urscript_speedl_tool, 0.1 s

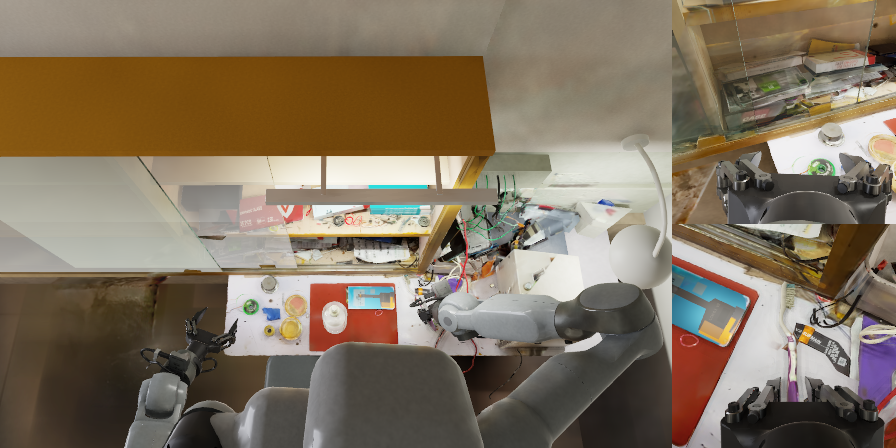R 252 1433 312, -11 97 23, 91 0 42, 29. L -308 1321 275, 24 58 77, 95 3 -32, 89. Camera 1448, 0 93 37, 100 0 0

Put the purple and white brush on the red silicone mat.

speedl(in_tool([0.000, -0.001, 0.014, 0.00, 0.00, 0.00]), a=5) # right
rq_move(175) # right
speedl(in_tool([0.000, 0.000, 0.000, 0.00, 0.00, 0.00]), a=5) # left
rq_move(0) # left
